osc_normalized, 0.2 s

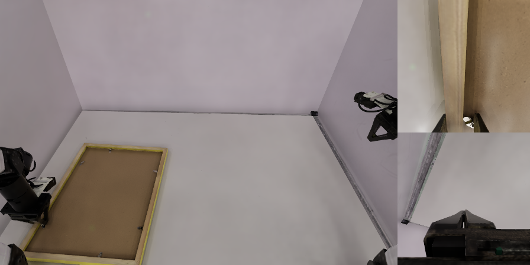R 327 -470 257, 28 17 -95, -50 87 1, 0. L 195 463 25, -1 0 -100, -3 -100 0, 27. Camera -168 3 688, 76 0 -65, 1 -100 1

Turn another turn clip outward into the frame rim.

[0.000, 0.000, 0.000, 0.000, 0.000, 0.000, 1.00, 0.001, 0.008, -0.001, 0.000, 0.000, 0.000, 0.80]
